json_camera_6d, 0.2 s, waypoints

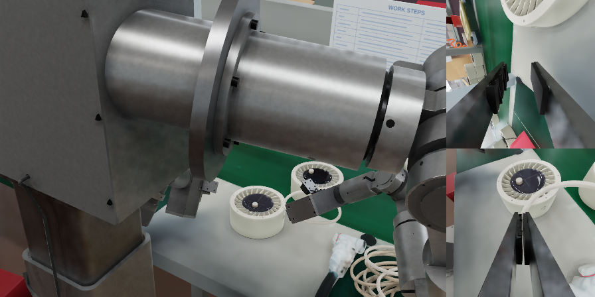R 161 146 1249, -50 31 81, 79 -22 57, 2. L -41 94 1348, 28 17 94, -24 96 -10, 25. Base. Camera 887, 0 -86 -51
{"right": {"position": [0.161, 0.146, 1.249], "rotation": [-0.350, -0.927, 0.136, 0.793, -0.216, 0.569], "gripper": 0.002}, "left": {"position": [-0.041, 0.094, 1.348], "rotation": [0.927, 0.204, -0.313, -0.245, 0.965, -0.096], "gripper": 0.025}, "base": [0.000, 0.000, 0.000]}

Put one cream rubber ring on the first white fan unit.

{"right": {"position": [0.073, 0.134, 1.294], "rotation": [-0.433, -0.901, 0.010, 0.719, -0.338, 0.607], "gripper": 0.000}, "left": {"position": [-0.041, 0.093, 1.348], "rotation": [0.927, 0.204, -0.314, -0.245, 0.965, -0.096], "gripper": 0.024}, "base": [0.000, 0.000, 0.001]}
